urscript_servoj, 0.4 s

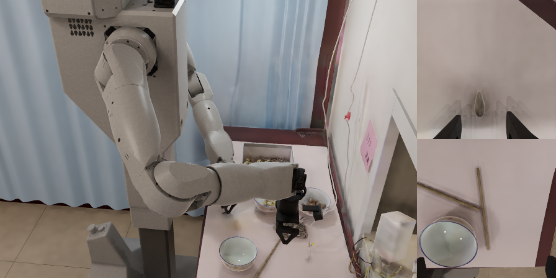R joints -62 -63 90 101 -140 -43 -59, 502 -298 285, 0 1 -100, -1 -100 -1, 89. L joints 15 32 -73 -91 -62 7 69, 289 56 22, -2 4 -100, -57 82 4, 34. Torso joints -63. Base. Head 0 62. Camera 389 -1318 1314, -10 82 -56, 99 13 0
servoj([-1.0836, -1.0913, 1.5749, 1.7711, -2.4361, -0.7495, -1.0360]) # right
rq_move(3) # right
servoj([0.2683, 0.5556, -1.2668, -1.5867, -1.0788, 0.1267, 1.2074]) # left
rq_move(159) # left
set_torso([-0.063])
set_base([0.000, 0.000, 0.0000])
set_head([0.0000, 1.0782])

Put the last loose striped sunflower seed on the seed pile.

servoj([0.2620, 0.5449, -1.2720, -1.5694, -1.0840, 0.1294, 1.1950]) # left
rq_move(156) # left
set_base([0.000, 0.000, 0.0004])
